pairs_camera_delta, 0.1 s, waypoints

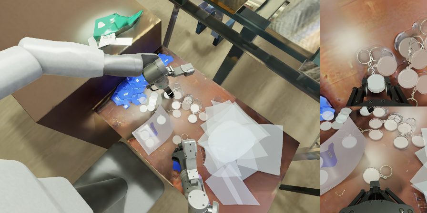R 84 161 718, -9 -50 86, 99 -11 4, 0. L 47 -69 820, 27 19 94, 45 84 -30, 34. Camera 773, 0 -34 -94

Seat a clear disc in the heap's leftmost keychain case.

R: position x=+0 y=+0 z=+1 | L: position x=-8 y=+4 z=+1 rotation rx=-0.3 ry=-0.2 rz=-0.4 grip=-2
